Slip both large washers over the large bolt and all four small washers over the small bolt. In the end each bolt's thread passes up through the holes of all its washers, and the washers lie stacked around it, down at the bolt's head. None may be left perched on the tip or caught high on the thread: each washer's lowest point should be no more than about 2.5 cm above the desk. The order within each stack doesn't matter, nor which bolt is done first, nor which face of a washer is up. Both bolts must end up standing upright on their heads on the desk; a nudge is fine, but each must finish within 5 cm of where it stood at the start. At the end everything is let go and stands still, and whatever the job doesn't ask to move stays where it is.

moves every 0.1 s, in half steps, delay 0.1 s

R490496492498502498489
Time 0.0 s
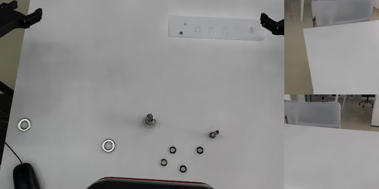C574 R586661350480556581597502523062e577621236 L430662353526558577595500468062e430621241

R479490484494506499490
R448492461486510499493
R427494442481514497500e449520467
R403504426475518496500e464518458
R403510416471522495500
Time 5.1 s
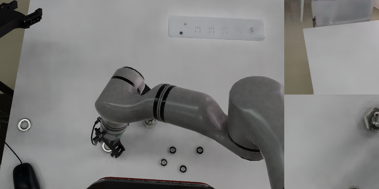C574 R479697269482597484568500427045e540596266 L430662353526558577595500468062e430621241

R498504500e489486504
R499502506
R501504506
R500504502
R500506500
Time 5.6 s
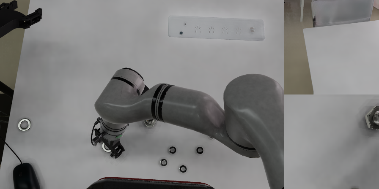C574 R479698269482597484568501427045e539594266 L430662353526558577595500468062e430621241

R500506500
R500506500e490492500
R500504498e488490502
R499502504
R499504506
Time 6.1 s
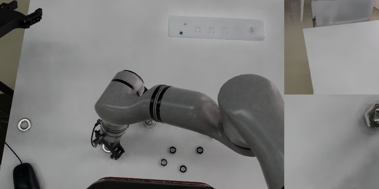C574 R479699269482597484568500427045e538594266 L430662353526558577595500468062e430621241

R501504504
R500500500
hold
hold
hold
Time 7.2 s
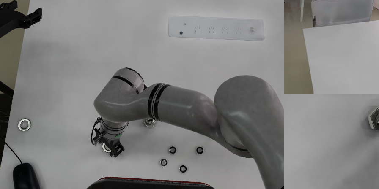C574 R479700270482597483568500427038e537593266 L430662353526558577595500468062e430621241

R502504500500500498492
R502504502500500498495
R502502502502500500495
R502504500502500500506
R502504502
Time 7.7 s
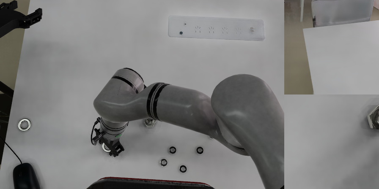C574 R479700270482597483568500427036e536592267 L430662353526558577595500468062e430621241

R502502500
R502502500
R502504500
R504490501
R507476503
R529444515
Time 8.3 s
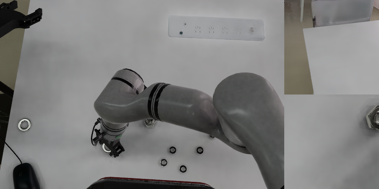C574 R479698269482597483568500427036e540590269 L430662353526558577595500468062e430621241

R549422526
R573418546
R580420551
R574440548
R562462542
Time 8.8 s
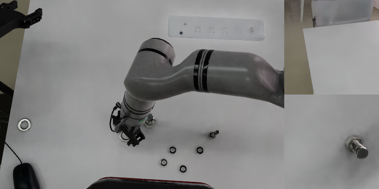C574 R493681276483597484569500427036e554580277 L430662353526558577595500468062e430621241

R541486527
R524500518
R507502507
hold
hold
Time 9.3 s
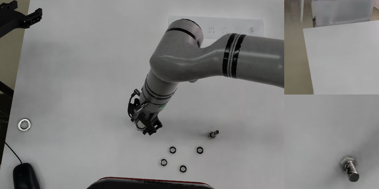C574 R501679281483597484568500427036e562577278 L430662353526558577595500468062e430621241

hold
R507498507
R515500514
R522502520
R522502520
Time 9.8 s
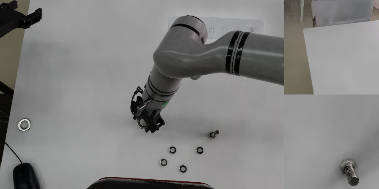C574 R503679283483597484569500427036e563577278 L430662353526558577595500468062e430621241

R517506517
R512510512
R507510505
R502508498
R497508496
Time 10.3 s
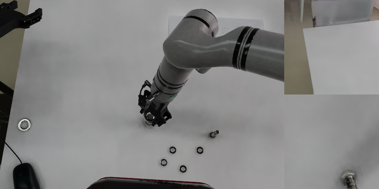C574 R507680286483597484568500427036e564578277 L430662353526558577595500468062e430621241

R498508498
R500506498
R500506498
R500506498
R498506500
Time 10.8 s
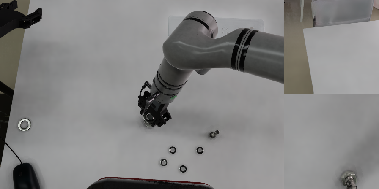C574 R507681286482597484568500427036e564579277 L430662353526558577595500468062e430621241

R498504500
hold
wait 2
R500504498
R500508498500498500500
R500508498
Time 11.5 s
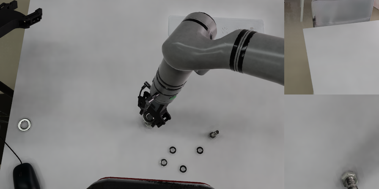C574 R507682286482597484568500427036e564580277 L430662353526558577595500468062e430621241

R500508500
R500506500
R502506500
R500508500
R500512500
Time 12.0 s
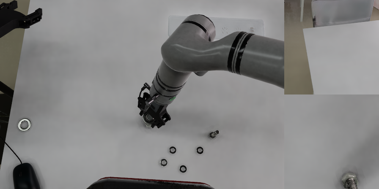C574 R506684286483597484569500427036e563581277 L430662353526558577595500468062e430621241

R500514498
R500516498
R500516498
R500516498
R500516500
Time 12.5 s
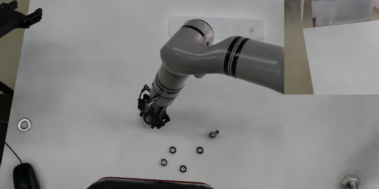C574 R506688286483597484569500427036e562583276 L430662353526558577595500468062e430621241

R500516500
R500516498
R500516498
R500516498
R500514498
